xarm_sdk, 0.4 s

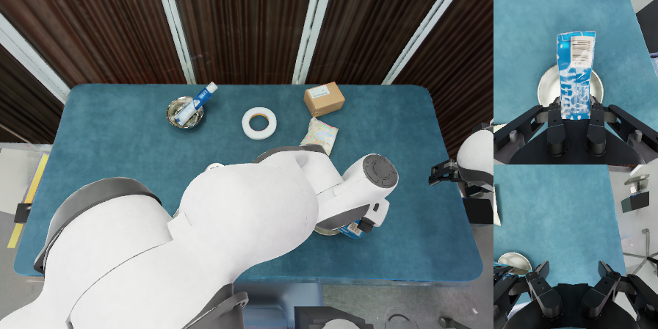R 381 -507 197, 0 0 -100, -29 -96 0, 85. L 348 -243 49, -2 1 -100, -85 53 2, 40. Camera 179 -8 831, 38 0 -92, 0 -100 -1
right.set_servo_cartesian([381.2, -507.1, 196.7, 180.0, 0.0, -16.9])
right.set_gripper_position(850)
left.set_servo_cartesian([348.0, -243.4, 49.0, 178.7, 0.0, -122.1])
left.set_gripper_position(396)

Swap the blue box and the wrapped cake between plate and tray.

right.set_servo_cartesian([381.8, -506.2, 196.7, 180.0, 0.1, -16.7])
right.set_gripper_position(849)
left.set_servo_cartesian([356.3, -246.8, 44.8, 179.7, -0.2, -122.1])
left.set_gripper_position(392)
